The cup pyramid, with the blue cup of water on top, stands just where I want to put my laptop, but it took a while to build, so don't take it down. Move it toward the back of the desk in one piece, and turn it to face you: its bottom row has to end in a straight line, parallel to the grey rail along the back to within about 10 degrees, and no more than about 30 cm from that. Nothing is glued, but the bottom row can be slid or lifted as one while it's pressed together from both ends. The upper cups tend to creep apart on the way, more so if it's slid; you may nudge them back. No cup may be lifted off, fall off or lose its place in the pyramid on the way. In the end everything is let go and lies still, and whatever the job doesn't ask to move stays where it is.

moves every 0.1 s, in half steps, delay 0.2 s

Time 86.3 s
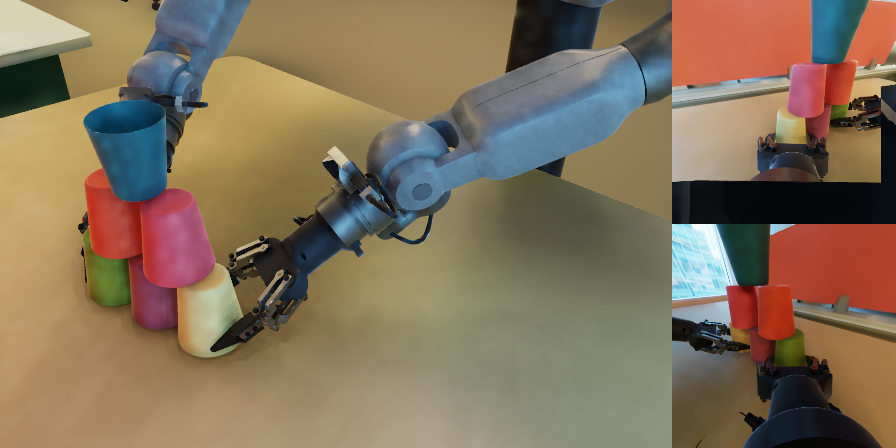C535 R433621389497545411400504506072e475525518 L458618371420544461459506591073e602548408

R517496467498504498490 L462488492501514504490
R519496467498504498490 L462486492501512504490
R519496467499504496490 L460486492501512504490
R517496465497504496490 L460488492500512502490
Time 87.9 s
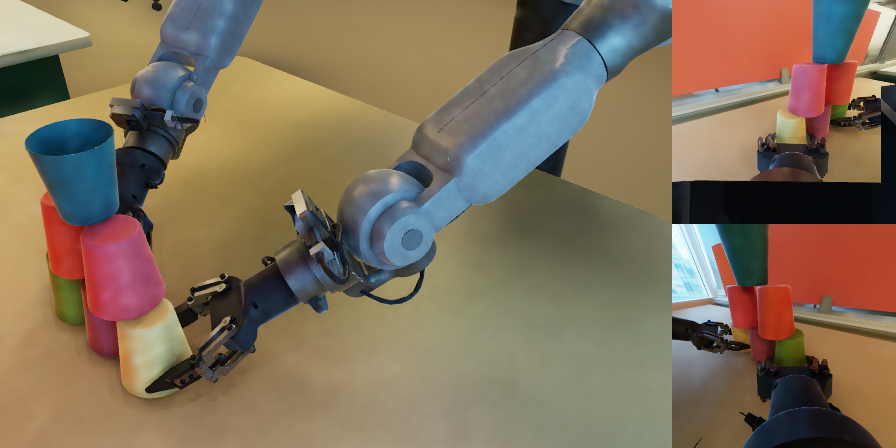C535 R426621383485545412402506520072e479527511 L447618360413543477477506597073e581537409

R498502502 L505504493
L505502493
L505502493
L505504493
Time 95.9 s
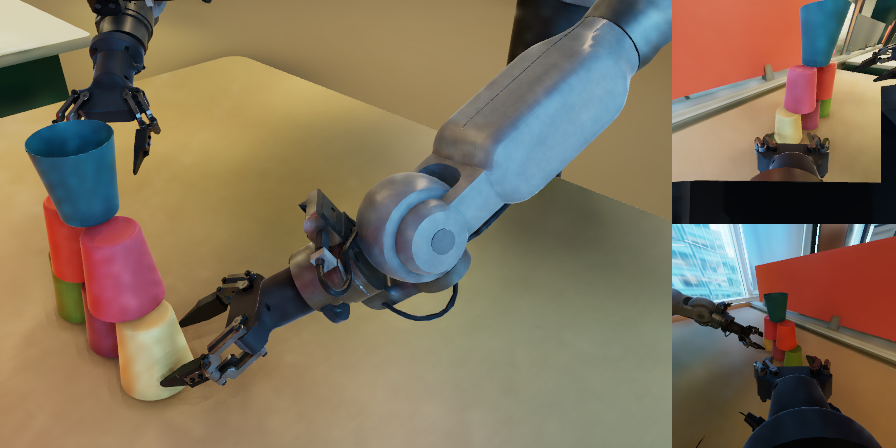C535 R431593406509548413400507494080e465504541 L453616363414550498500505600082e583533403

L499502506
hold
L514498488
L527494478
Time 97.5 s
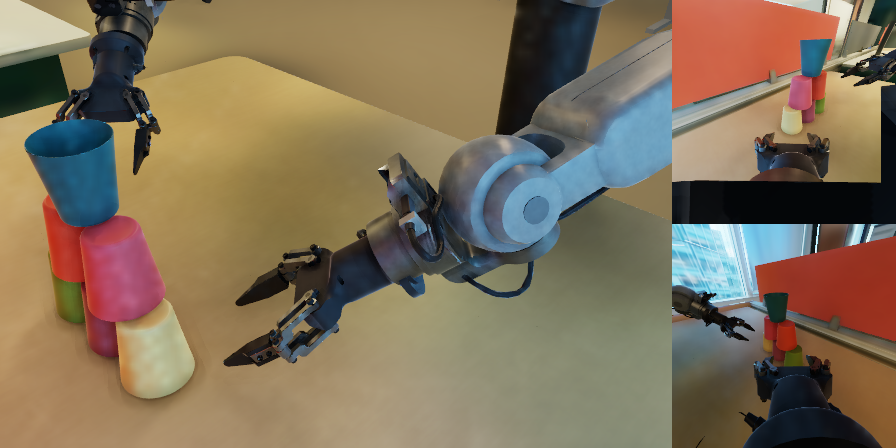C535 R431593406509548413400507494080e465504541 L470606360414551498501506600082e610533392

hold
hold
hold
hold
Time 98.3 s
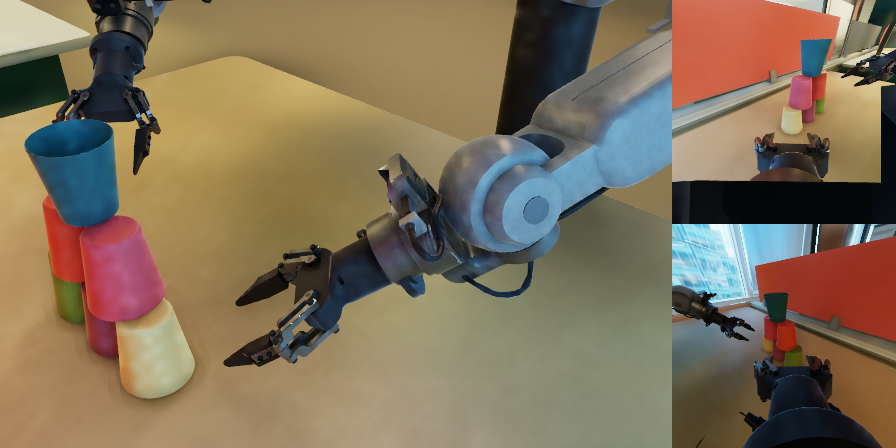C535 R431593406509548413400507494080e465504541 L470606360414551498500506600082e610533392

done
